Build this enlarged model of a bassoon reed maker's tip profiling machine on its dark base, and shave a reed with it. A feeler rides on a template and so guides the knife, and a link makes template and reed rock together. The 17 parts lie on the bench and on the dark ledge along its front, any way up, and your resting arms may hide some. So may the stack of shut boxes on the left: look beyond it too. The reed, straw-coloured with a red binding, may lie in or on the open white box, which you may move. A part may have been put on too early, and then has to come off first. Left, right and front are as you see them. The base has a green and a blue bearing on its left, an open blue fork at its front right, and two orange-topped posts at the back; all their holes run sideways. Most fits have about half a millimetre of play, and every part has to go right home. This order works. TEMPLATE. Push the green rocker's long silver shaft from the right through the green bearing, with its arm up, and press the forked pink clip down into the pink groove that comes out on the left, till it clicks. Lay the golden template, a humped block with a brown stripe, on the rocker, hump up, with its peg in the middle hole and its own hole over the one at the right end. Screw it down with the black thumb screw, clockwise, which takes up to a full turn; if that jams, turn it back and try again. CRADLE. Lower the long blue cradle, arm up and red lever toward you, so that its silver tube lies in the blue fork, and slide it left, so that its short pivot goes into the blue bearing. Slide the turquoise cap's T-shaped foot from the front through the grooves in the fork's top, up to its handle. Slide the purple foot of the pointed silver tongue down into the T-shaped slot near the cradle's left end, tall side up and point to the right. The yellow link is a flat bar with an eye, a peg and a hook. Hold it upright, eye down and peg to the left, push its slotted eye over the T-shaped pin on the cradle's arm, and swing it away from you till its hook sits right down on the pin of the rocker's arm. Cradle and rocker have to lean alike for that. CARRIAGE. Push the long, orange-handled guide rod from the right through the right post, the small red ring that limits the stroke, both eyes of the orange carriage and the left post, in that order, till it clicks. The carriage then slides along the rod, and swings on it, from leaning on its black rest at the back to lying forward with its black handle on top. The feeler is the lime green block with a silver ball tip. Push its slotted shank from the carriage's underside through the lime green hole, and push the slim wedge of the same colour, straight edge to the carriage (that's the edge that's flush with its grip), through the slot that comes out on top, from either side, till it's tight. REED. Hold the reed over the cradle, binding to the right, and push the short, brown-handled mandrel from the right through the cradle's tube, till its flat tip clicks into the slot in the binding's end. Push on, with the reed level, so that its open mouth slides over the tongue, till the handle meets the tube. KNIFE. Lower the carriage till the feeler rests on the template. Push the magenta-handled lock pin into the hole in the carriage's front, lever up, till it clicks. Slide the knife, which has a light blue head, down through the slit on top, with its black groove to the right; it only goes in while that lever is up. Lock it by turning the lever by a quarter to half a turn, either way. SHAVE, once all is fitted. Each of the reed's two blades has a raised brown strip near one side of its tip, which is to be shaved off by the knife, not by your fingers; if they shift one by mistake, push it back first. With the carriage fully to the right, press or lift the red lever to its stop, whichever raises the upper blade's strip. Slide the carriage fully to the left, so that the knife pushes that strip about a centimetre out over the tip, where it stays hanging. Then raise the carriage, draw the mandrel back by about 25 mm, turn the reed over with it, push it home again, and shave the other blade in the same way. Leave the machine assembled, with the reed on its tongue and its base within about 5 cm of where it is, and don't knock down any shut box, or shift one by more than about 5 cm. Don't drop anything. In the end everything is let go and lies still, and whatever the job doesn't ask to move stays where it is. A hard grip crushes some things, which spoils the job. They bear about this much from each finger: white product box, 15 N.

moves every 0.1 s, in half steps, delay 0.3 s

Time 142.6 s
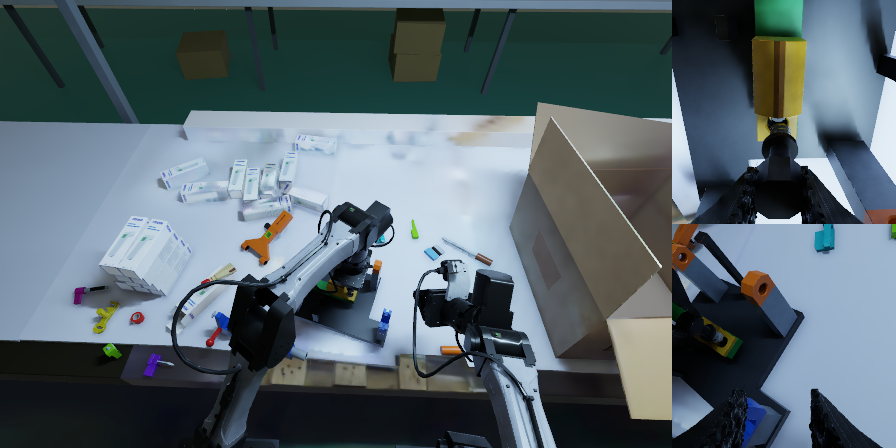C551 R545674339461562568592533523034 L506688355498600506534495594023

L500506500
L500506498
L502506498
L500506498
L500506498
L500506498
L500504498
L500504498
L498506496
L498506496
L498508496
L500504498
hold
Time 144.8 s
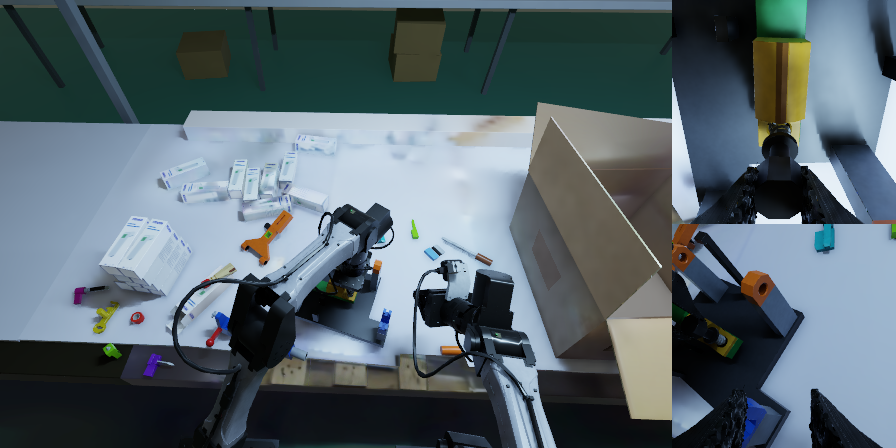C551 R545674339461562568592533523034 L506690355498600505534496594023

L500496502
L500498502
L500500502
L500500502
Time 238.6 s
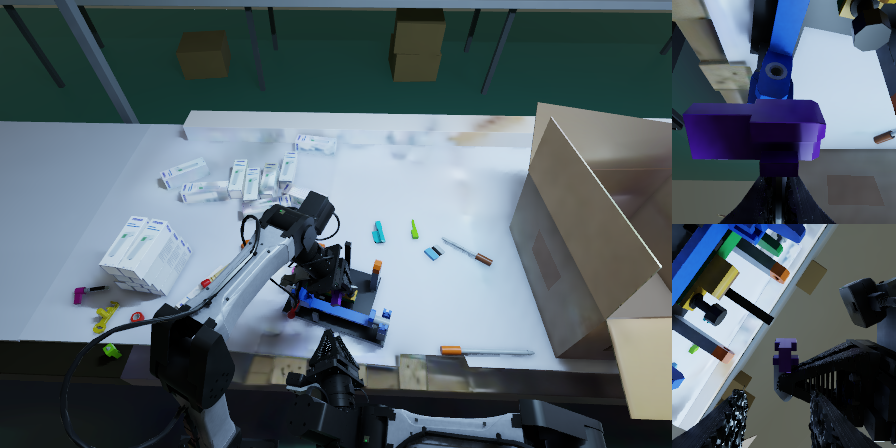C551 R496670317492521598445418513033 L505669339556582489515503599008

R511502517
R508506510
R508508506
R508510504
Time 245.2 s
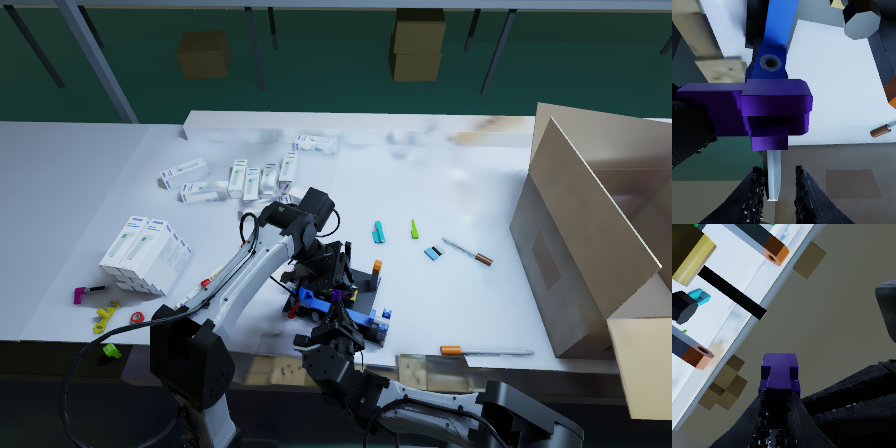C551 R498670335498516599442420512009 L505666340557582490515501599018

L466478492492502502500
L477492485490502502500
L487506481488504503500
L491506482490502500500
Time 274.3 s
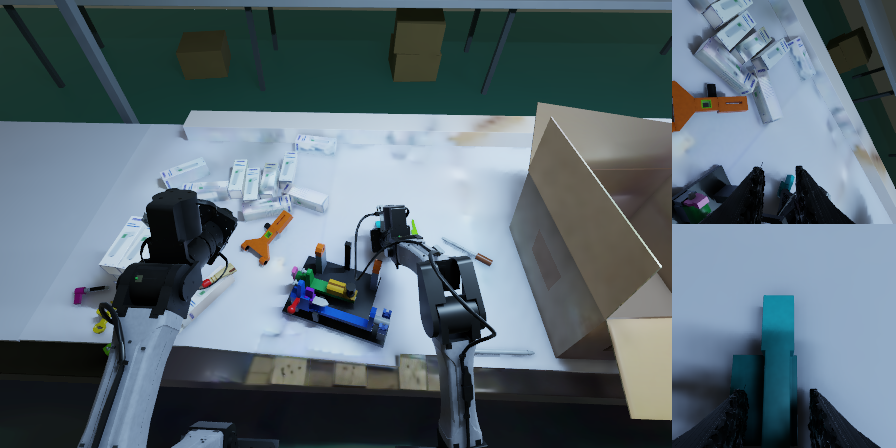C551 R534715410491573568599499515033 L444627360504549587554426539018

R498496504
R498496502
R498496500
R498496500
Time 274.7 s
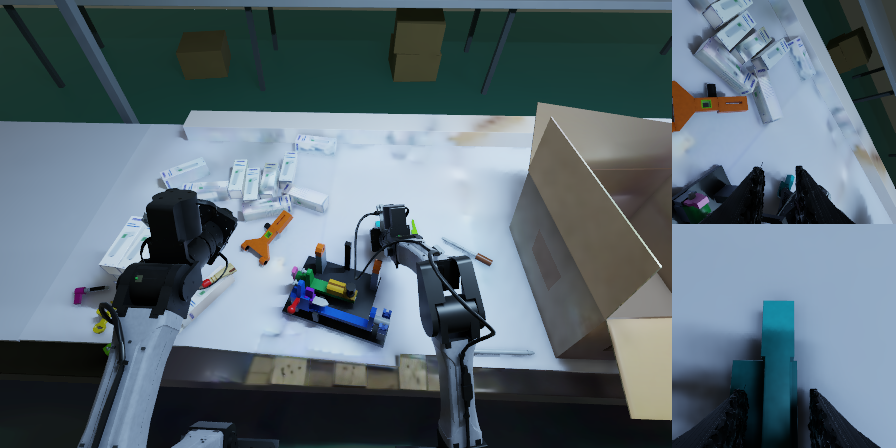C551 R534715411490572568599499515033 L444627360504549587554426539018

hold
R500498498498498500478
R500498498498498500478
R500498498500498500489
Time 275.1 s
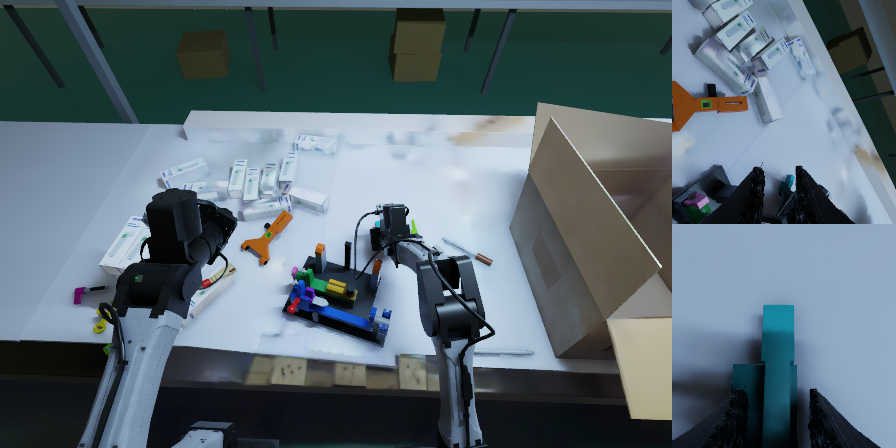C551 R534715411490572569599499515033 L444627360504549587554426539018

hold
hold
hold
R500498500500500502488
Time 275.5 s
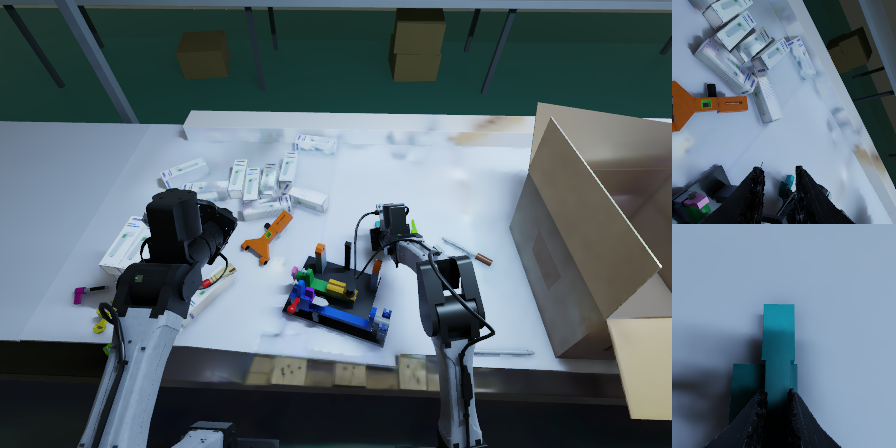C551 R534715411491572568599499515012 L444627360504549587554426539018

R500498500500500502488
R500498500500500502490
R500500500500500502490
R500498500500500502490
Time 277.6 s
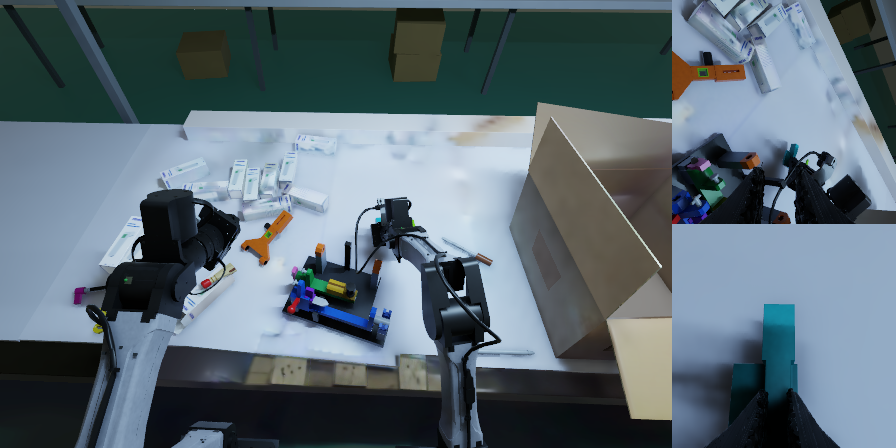C551 R533707410487573567598500518011 L449627355517555582556426538018

R467420478526468501490 L535548484477528487500
R465404480532466502490 L541554478475530483500
R463390478540462502490 L543558474471532481500
R469402481534468502490 L535552476475526485500
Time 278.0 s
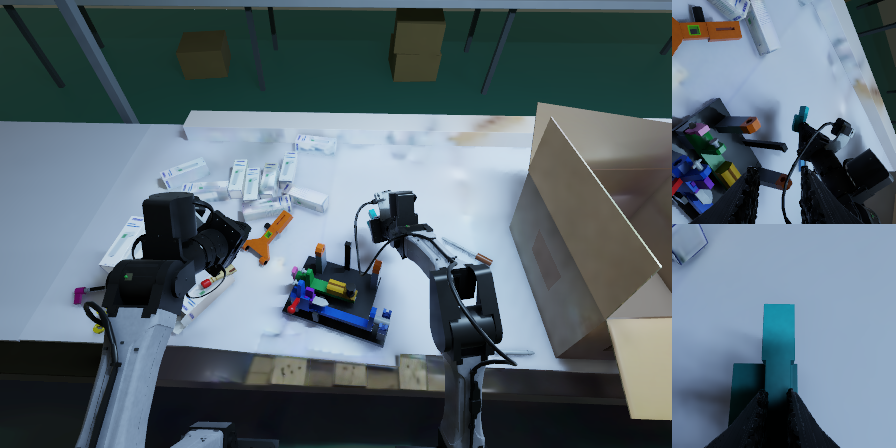C551 R528695407475567570594501533011 L455631352531560574556426537023

R469394475540466502490 L537552474473528481505
R466390470544462500490 L540552468471530477505
R475412471536470500490 L533544472475524481500
R470404469540468500490 L536544468473526477500
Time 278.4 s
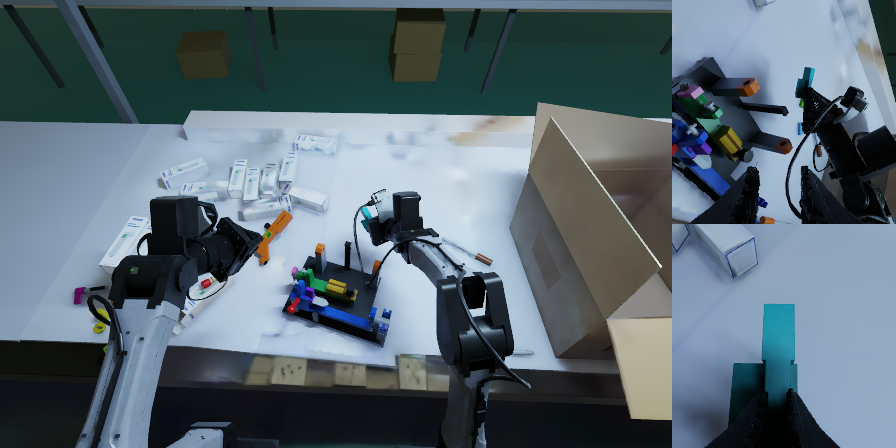C551 R523687403463560571588498547011 L460636349544563564555424536024

R468400462546464500490 L540542464473530471500
R465400446550460498490 L544540458470532465505
R463392440554458497490 L546538456468532462505
R463390436558456497490 L546526454468532458505
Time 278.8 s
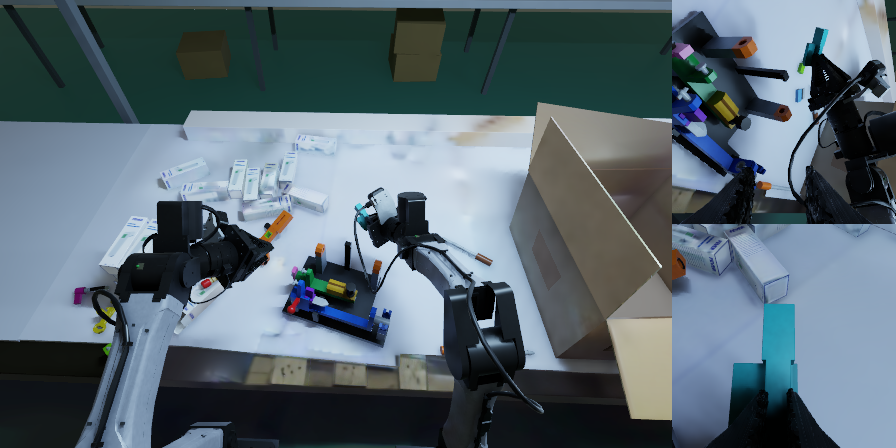C551 R519679398452551572580492559011 L465640346557563553552422536028

R465394432560456497490 L546516452470532453500
R468406425560458497490 L542508454470528451500
R470412423560458495490 L540502454469526449500
R472418419560460495490 L538494458471524447504
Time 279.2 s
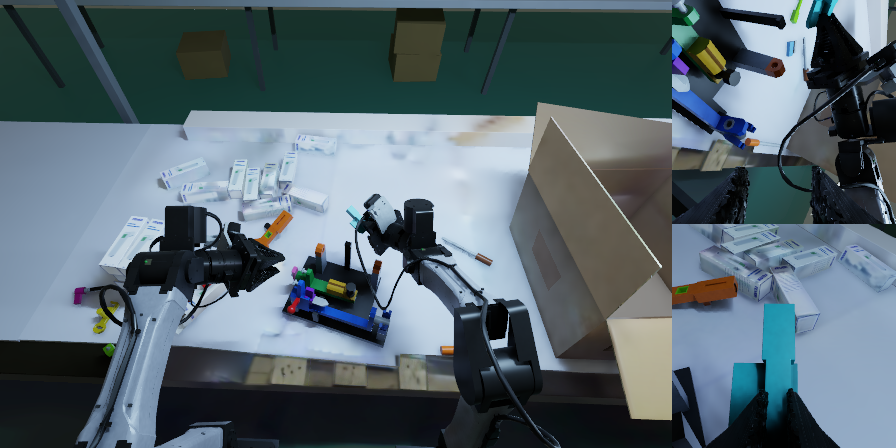C551 R515670389439538569568480571011 L471644341573557538544418537034

R472420415562460495490 L536492460471524447504
R474428409562462495490 L545494470476518455500
R475434407562462495490 L555496481480514465500
R479440403564462493490 L544496490487508475500
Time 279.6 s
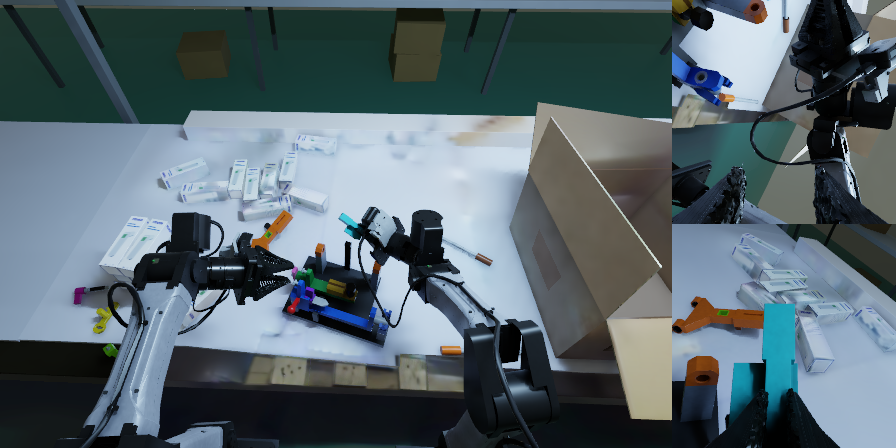C551 R510663378427525563553463576011 L476644336587543524531414541037

R481444401564464493490 L528482491493506482500
R485450397564464493490 L510476496497502486500
R485456401560468493490 L504482494498502490500
R490464424548476496490 L504486492496502492500
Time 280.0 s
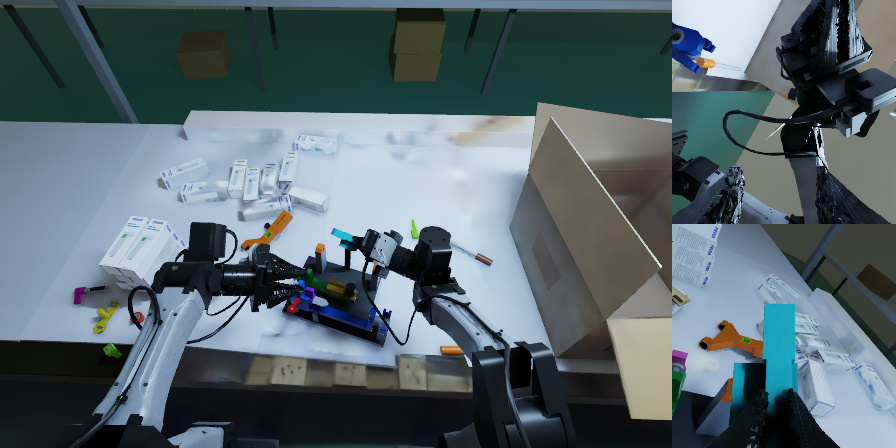C551 R507658365416513553538444574011 L483647334593532515522415547038

R493470434544480496490 L503490488496504492500
R495476442538482496490 L504492490496504494500
R495480442534484496490 L502496492496502496500
R497480448530486499490 L500500494
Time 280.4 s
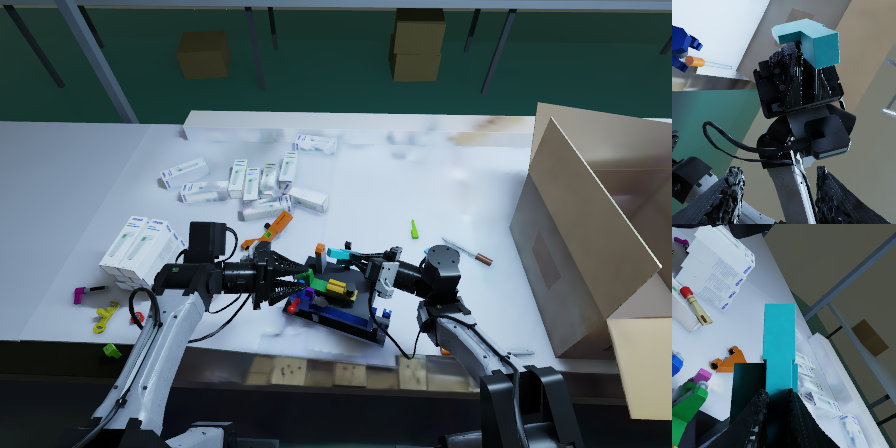C551 R505654352410504542527428564011 L484645334594530515519414547038

R500482460526490499490 L500502496
R500486466522492499490 L500504496
R501488470520494499490 L498504498
R501488470518496499490 L498504498
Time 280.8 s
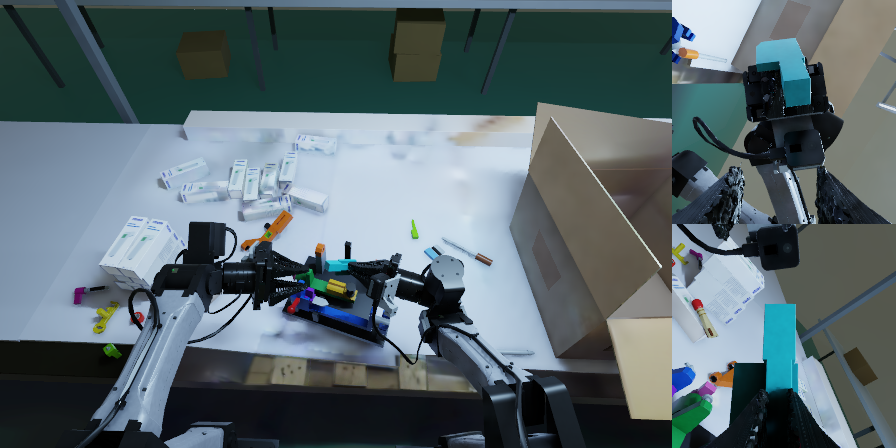C551 R504653345406501535521420556011 L484644333595528514518414547038

R501490470516496499490
R501490472516496499490
R501490474514496499490
R501492480512496499490
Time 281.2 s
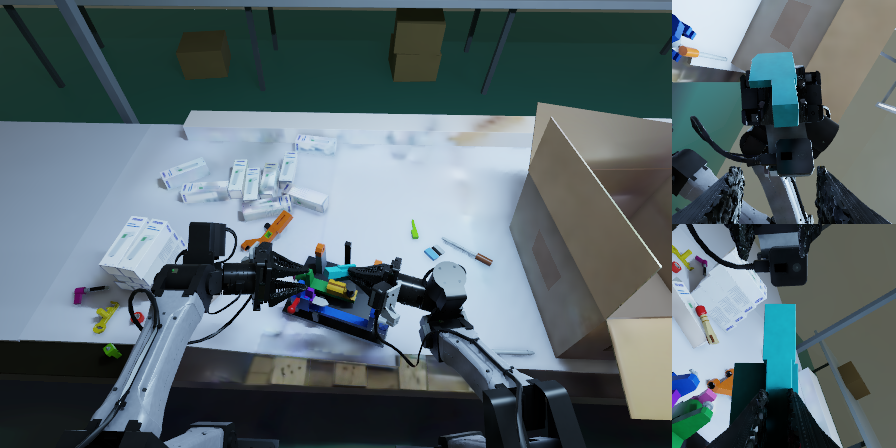C551 R503652342405499532519416552011 L484644333595528514518414548038

R501492486508498500490
R502494490506500500490
R504494492
R504494492
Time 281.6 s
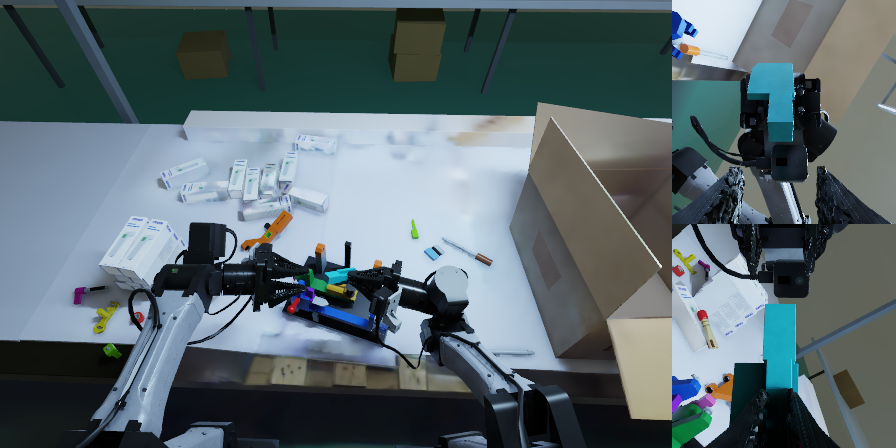C551 R503652339404498530517414548011 L484644333595528513518415549038

R504494492
R502496494
hold
hold
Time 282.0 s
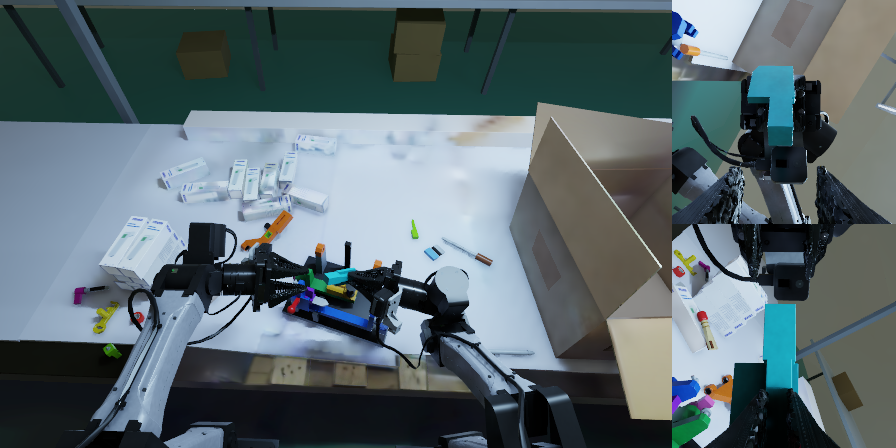C551 R503651339404497529517413547011 L484644333595528514518415549038

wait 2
L512502503
L524506503
L532510504500496500505
L538510506500494502505
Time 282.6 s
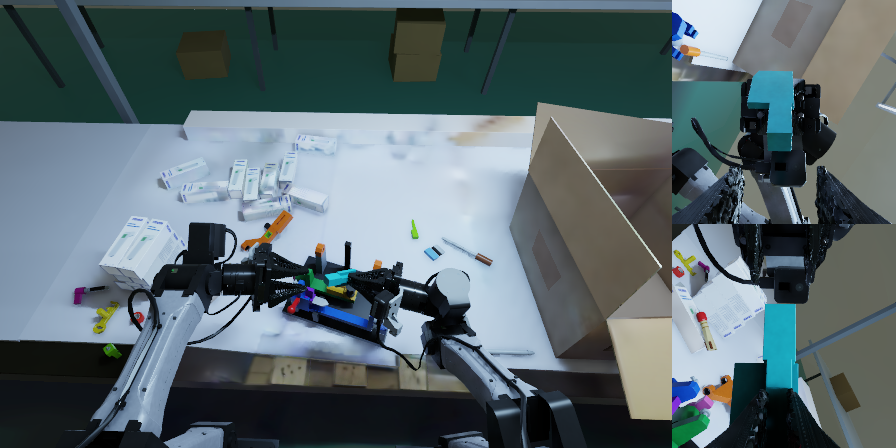C551 R503651338404497529517413546011 L484644333595528514518414548038

L537506514502494502500
L535500520504492502500
L525502521504492502500
L521504519504492502500
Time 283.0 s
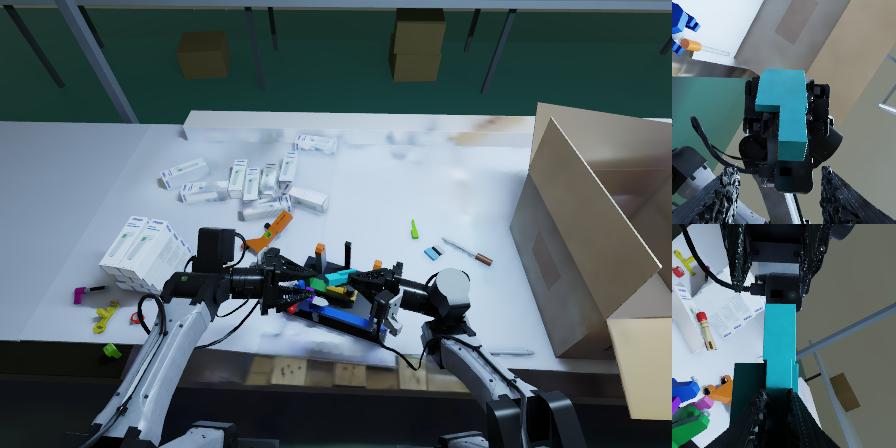C551 R503651338404497529517413546011 L488646332595528512518416551042

L519502517506494502500
L521502515506494502500
L521502513506496502500
L521504515504494502500
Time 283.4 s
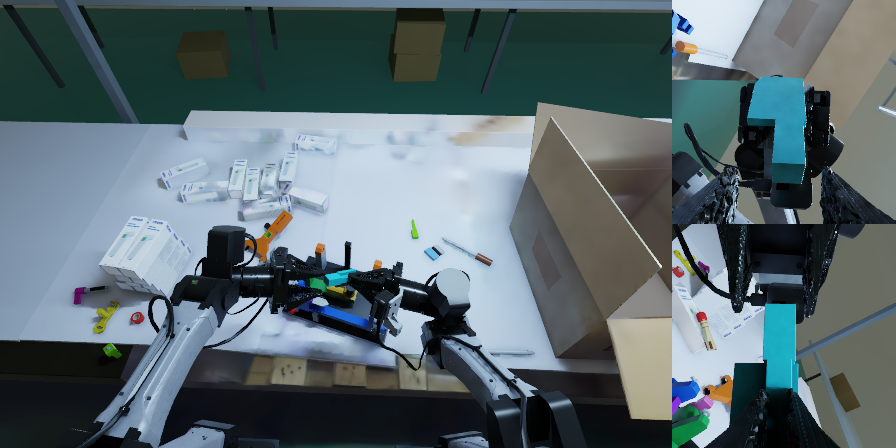C551 R503651338404497529517413546011 L492647333595528513518416551042

L521504515504494502500
L519506515504494500500
L513504515504494500500
L509502516504494500500
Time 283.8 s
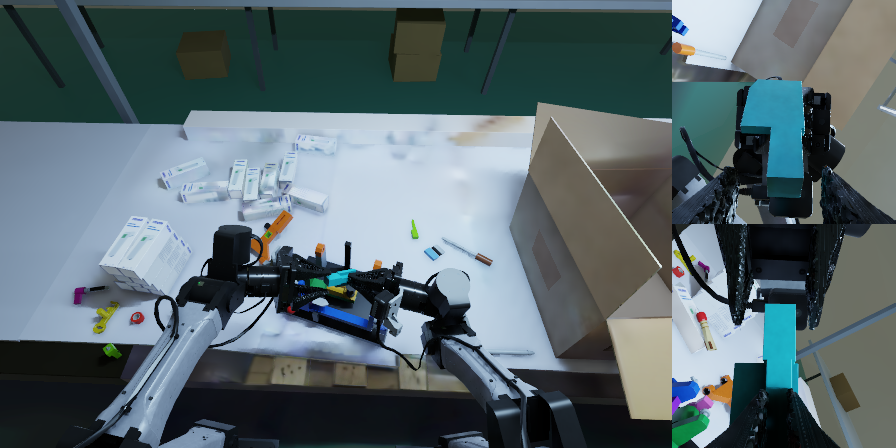C551 R503651338404497529517413546011 L495647333595528513518415550042

L507500514504496502500
L507502512
L507502512
L507502512
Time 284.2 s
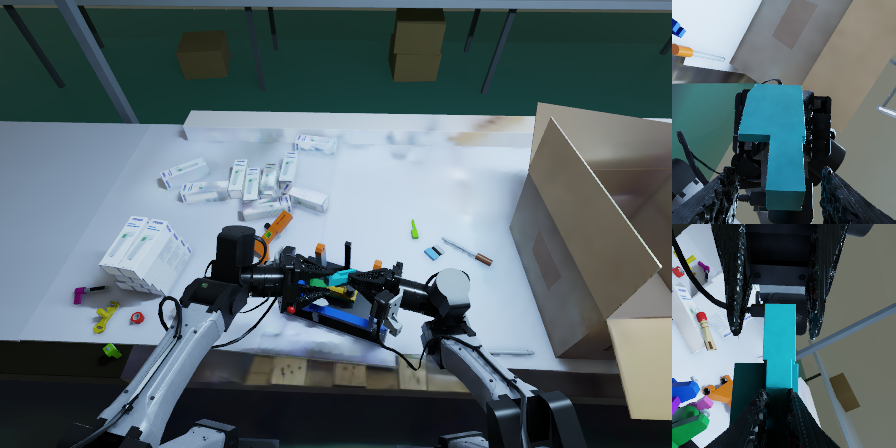C551 R503651338404497529517413546011 L496648334595528514518415550042

L506502510
L504500510
L502502508
L500502506
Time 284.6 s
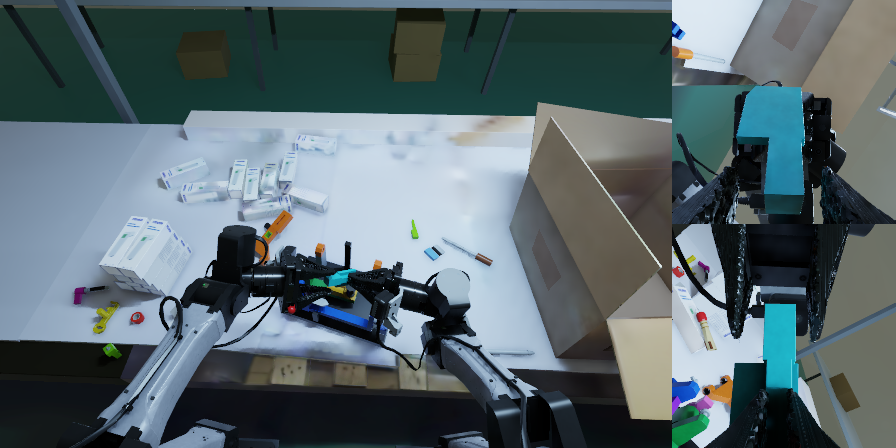C551 R503651338404497529517413546011 L496648334595529514518415549042

hold
hold
hold
L500498500500500500460
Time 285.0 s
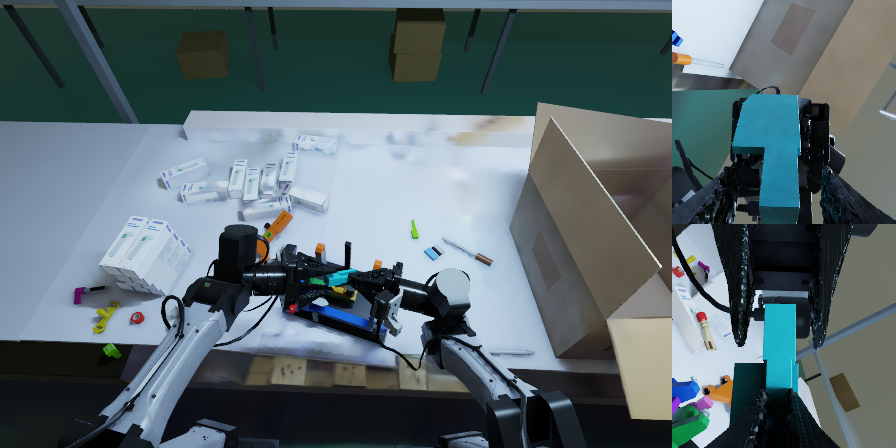C551 R503651338404497529517413546011 L497648335594529515518415549042

L500498500500500500460
L500498500500500500479
L500498498500500500486
L500498498500500500486
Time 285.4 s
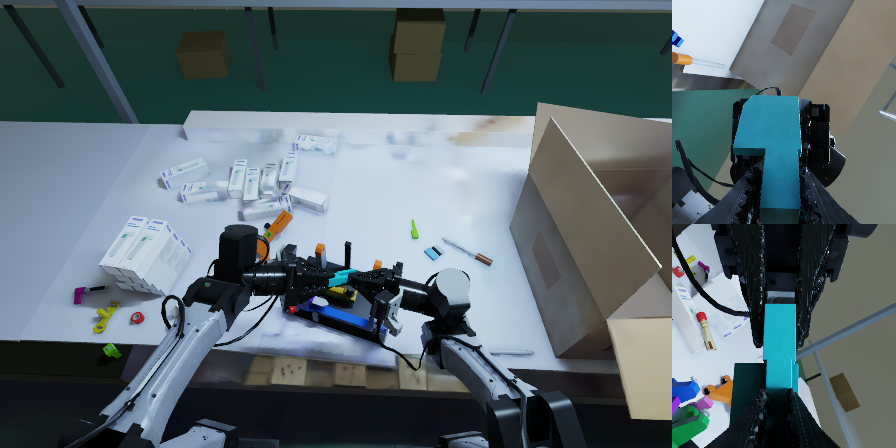C551 R503651338404497529517413546011 L497648335594529515518415549018

L500498498500500500486
L500498500
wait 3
R500500500502500500514
R500500500502500500512
R500500500502500500509
hold
hold
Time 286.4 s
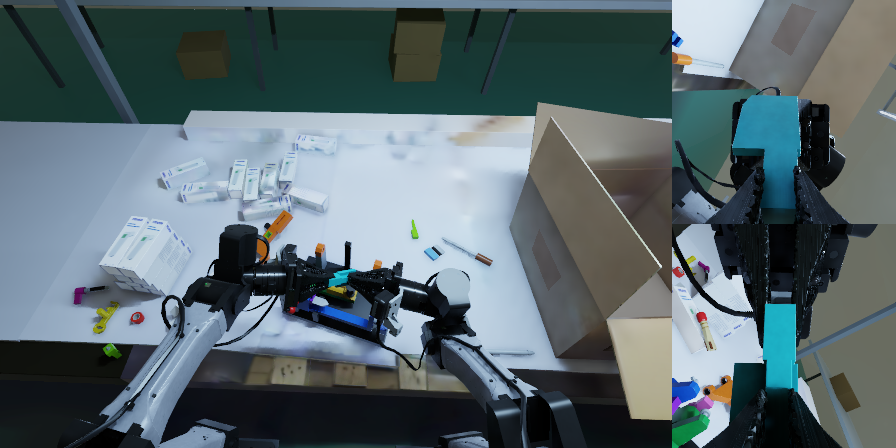C551 R503651338404497529517413546018 L497648335594529516518415549015

hold
R518504495
R532504490
R539502488
R523498485
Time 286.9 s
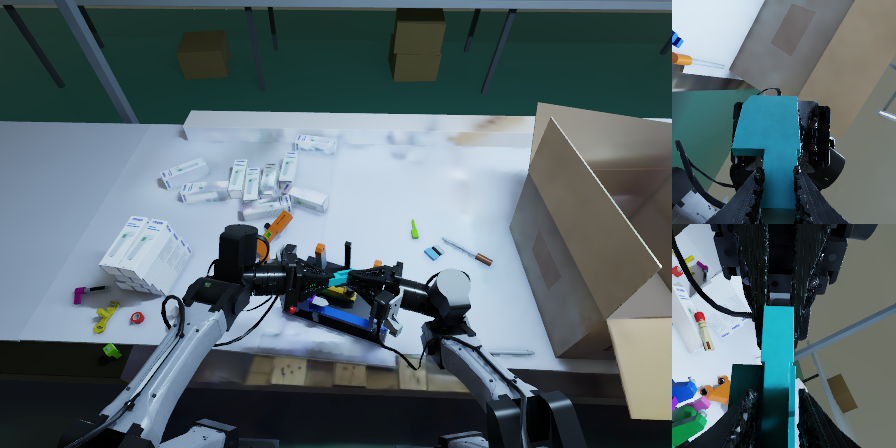C551 R504651338404497529517412545022 L497648335594529516518415549015

R515496481498492500500
R513498479496490500500
R517500481494492500500
R517500481494492500500
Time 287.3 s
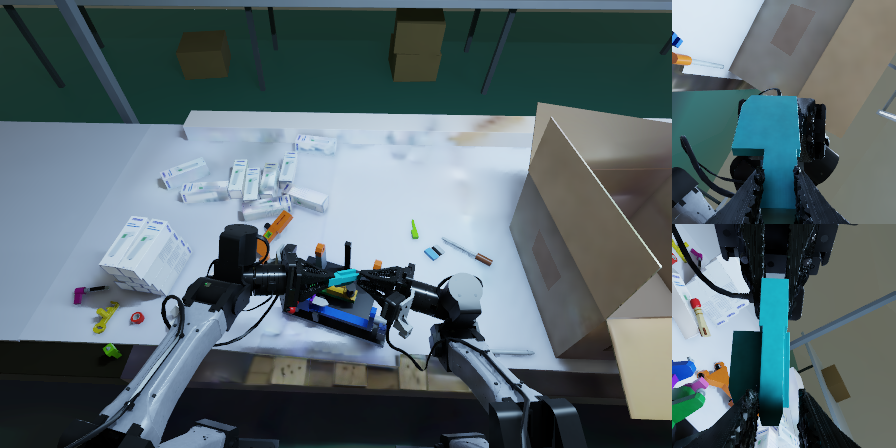C551 R509651338406497533519412543022 L497648335594529516518415549015

R515502481494492500500
R515502481494492500500
R513502483494492500500
R507502486494492500500
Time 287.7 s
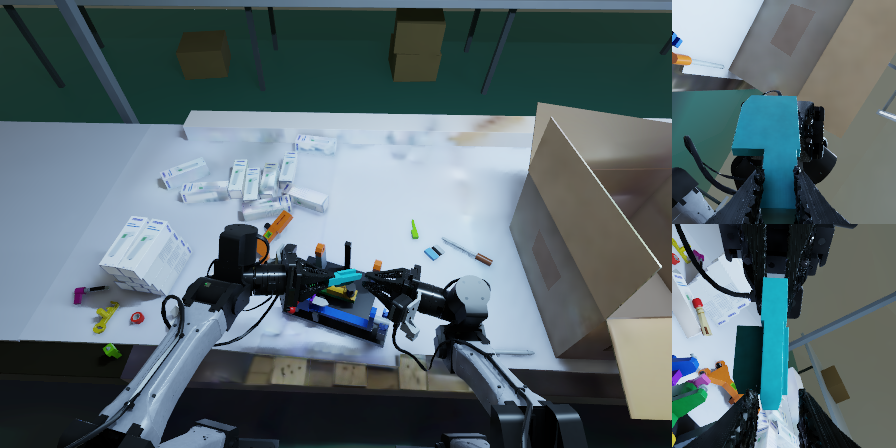C551 R512651337406497533518412543022 L497648335594529516518415549015

R501500488494492502500
R499502488494492502500
R500502490494494500500
R500506494492494500500
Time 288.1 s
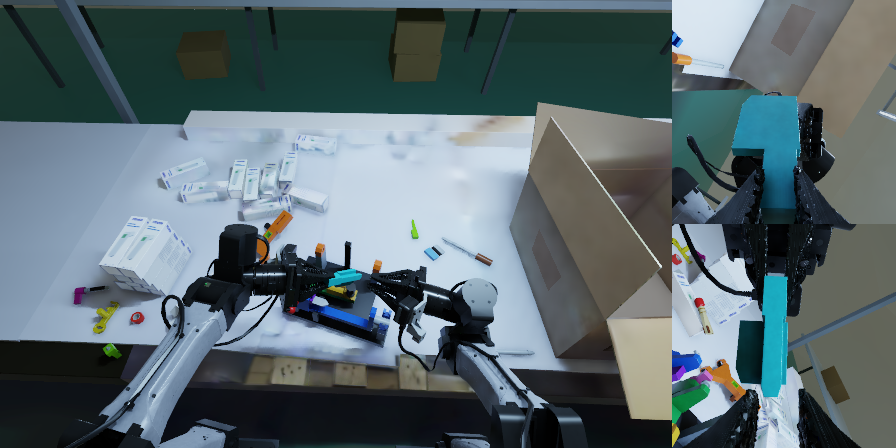C551 R514651336405496532518412543022 L497648335594529516518415549015

R500508496492496500500
R500506496492496500500
R500506498492498500500
R500506500494498500500
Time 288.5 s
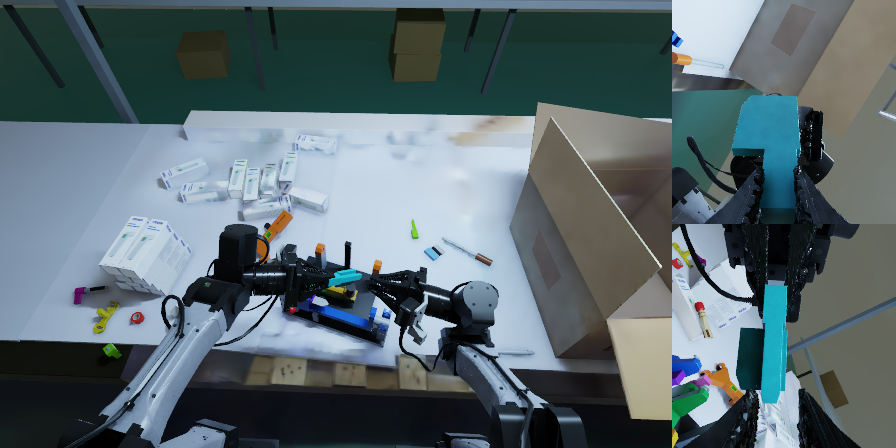C551 R514650335405496531518411543022 L497648335594529516518415549015

R500504502
R500504502
R500504504
R500502504
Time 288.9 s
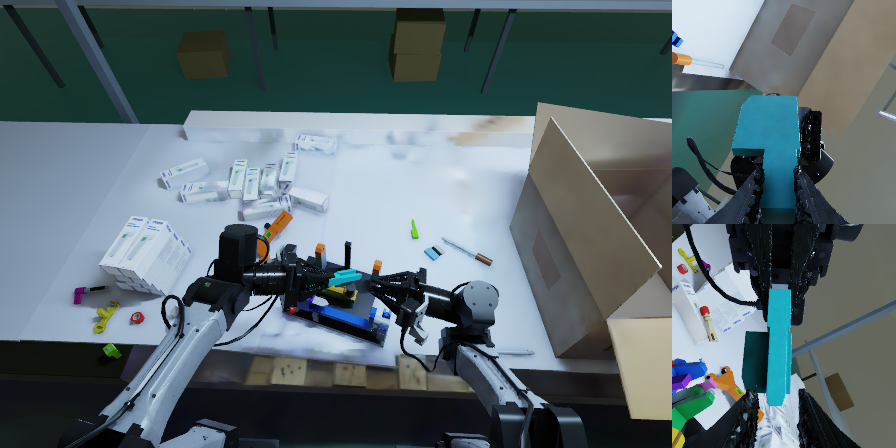C551 R514650335404496529517412544022 L497648335594529516518415549015

hold
hold
hold
hold
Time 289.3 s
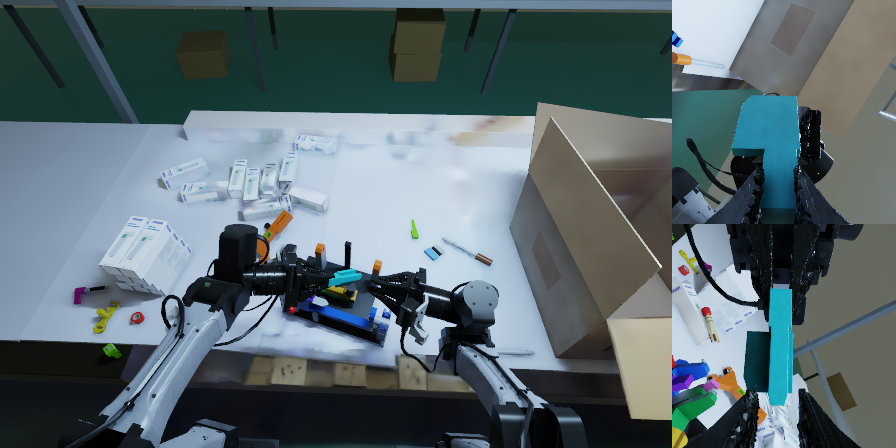C551 R514651335404497529517413546022 L497648335594529516518415549016

hold
hold
hold
R522486499498500500500 L512490491504502502490
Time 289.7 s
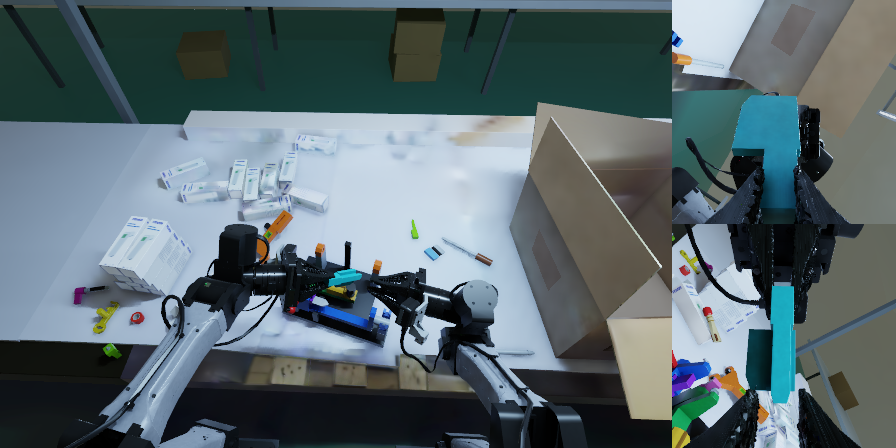C551 R514651335404497529517413546022 L497648335594529516518415549016

R544476496496502502500 L523478483506506506490
R548480506488504505500 L542492468512510509490
R537486512484502505500 L550510458519512515490
R525498519478502505500 L554536449521512517490
R517496517486500503500 L532534464517506515490
R517502519482502505500 L526542465519506515490
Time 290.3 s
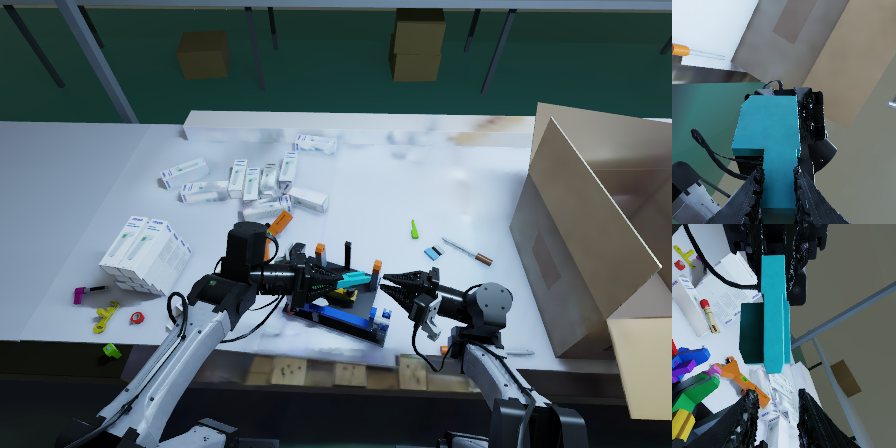C551 R521651336406497533521417552022 L502646332595531511523414545015

R519510525476504505500 L530546460523506515490
R524516531470506507500 L540556448527510517490
R517508523478504505500 L528542461525508511490
R517514525476506507500 L525538469528506509490
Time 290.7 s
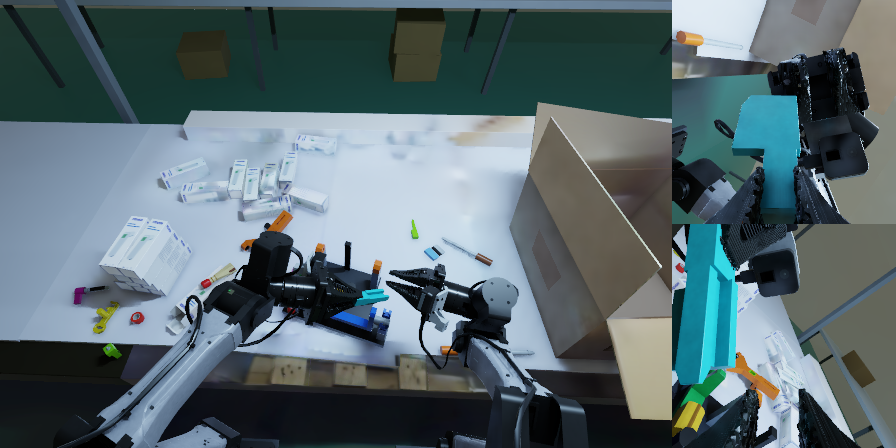C551 R524652339406498535523423559022 L510650324593537505532413537015

R519518527474506507500 L526538467532506508490
R526522533470508507500 L534544452537510510490
R530526537466510510500 L536552452541510512490
R532530536464510510500 L532556462547506514490
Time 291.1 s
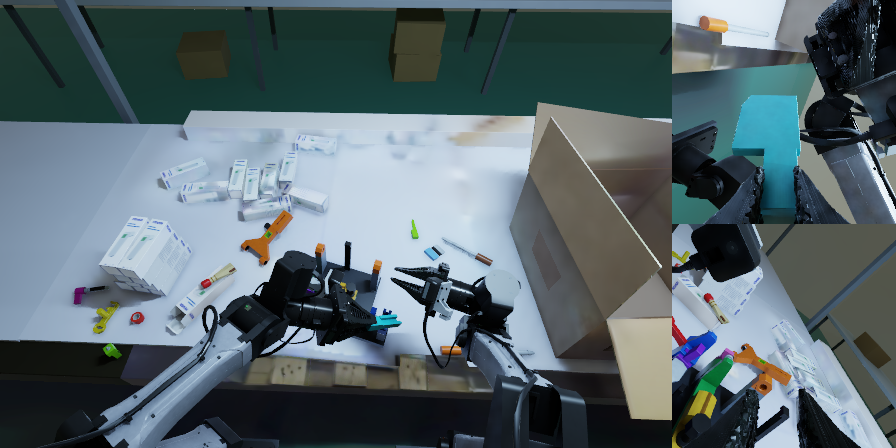C551 R528655343407500538528432568022 L517657315590544500542413527015

R526528531468510510500 L525550479543502510490
R528532533464512510500 L521552489549498512490
R532536536461514512500 L522558497555494513490
R538544540455516514500 L520564501559492517490
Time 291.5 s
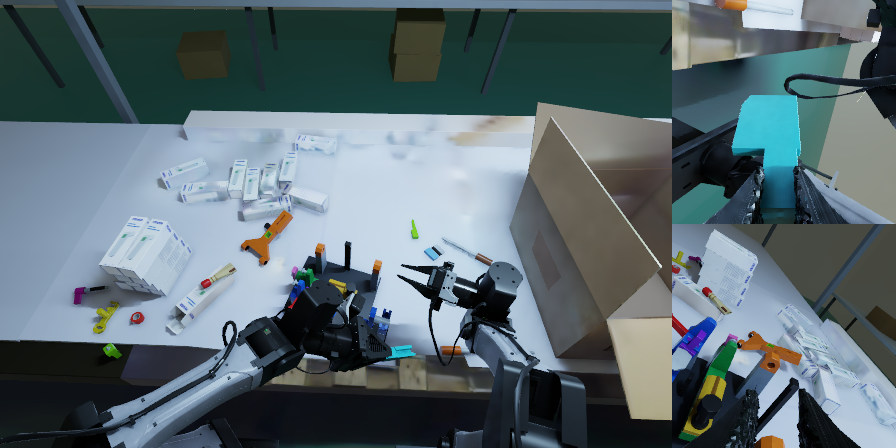C551 R532660348409503542534447578022 L524666303586552497552415509015

R542552540453516514500 L517568511561488519490
R540554536451516514500 L511566529561482519490
R540554534451516514500 L506566538561478521490
R539556528451516514500 L498558544561476521490
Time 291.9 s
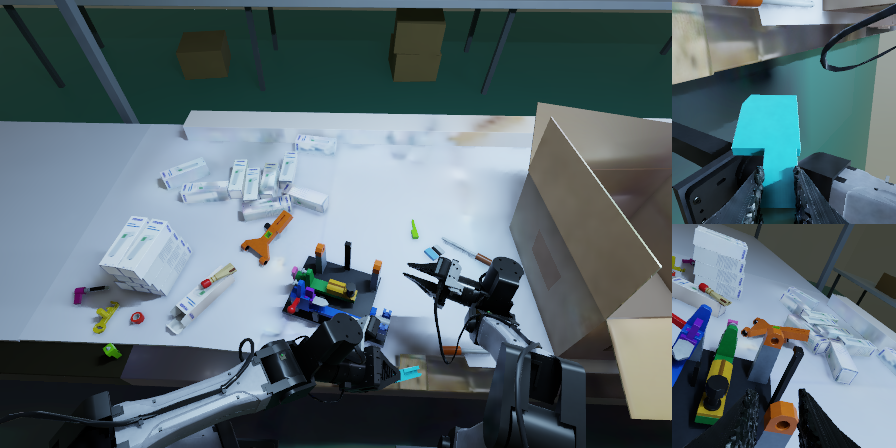C551 R538667352411506546542467585022 L528674296581559504559420488015

R539558524451516516500 L494548546561474519490
R537556518453514516500 L488542551561472519490
R533554514455514516500 L482536551561472519490
R527544513461512514500 L477530553561470519490
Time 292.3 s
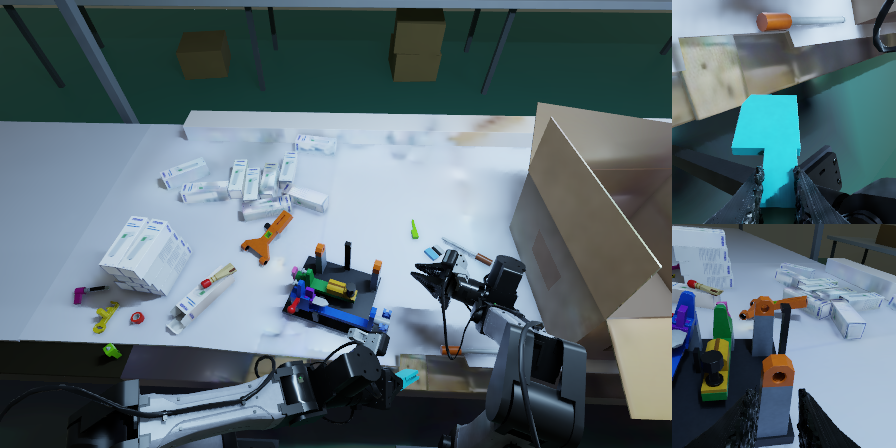C551 R544676357415511551550493586022 L529684295573565523569434470015

R522536509467508512500 L471524553561470519490
R512520507480506507500 L466518550561468519490
R506510506490502502500 L462514546559468519490
R500504502 L458506542561468517490
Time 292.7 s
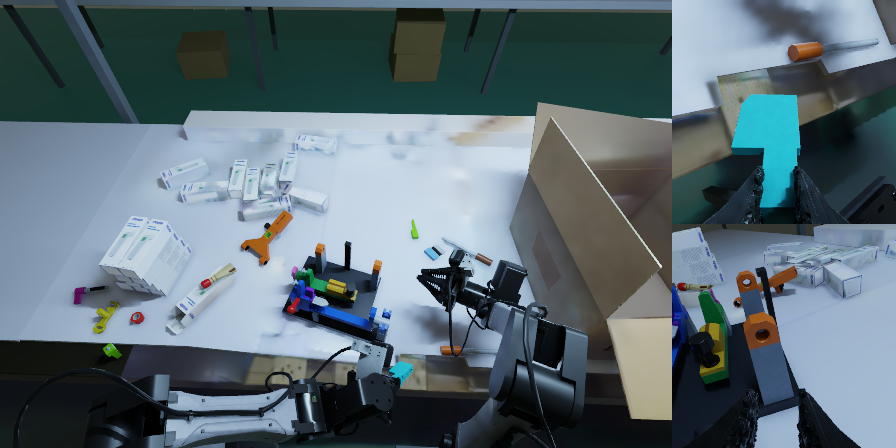C551 R549685358417516553556517581022 L529690298563564544577451460015

L452502538561468517490
R502500504 L448496535561468517490
R502498504 L445490531561468517490
R502498504 L443486529559468517490
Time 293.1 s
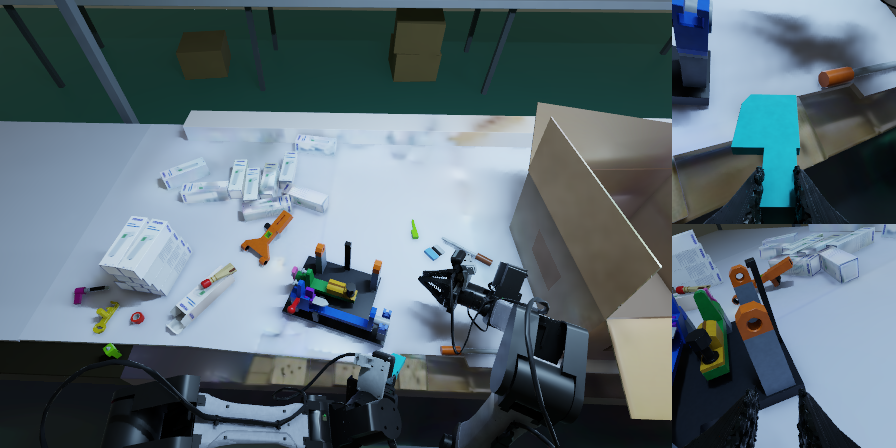C551 R550687359418518554557525578022 L527693301553556564585470456015

L441484525557468517490
L450484532547472512490
L458484536534476508490
L466488536524480505490
